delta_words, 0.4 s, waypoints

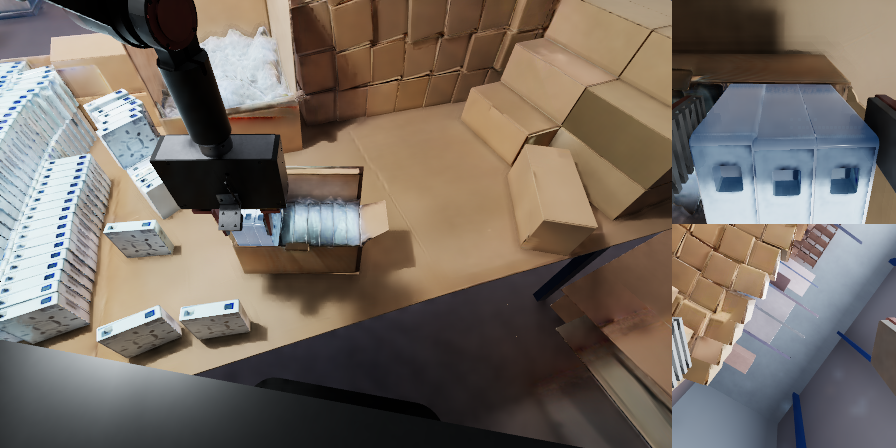R 500 72 251, -49 11 86, -51 -84 -19, 70. L -132 391 299, 1 100 5, -100 1 -1, 59. Base. Head 10 52. Camera 539, 1 79 61, 100 -1 0

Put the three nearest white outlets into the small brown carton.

R right 0 tipaway 0 L right 1 down 5 away 1 tipnear 1 close 40 B500500500 E500499
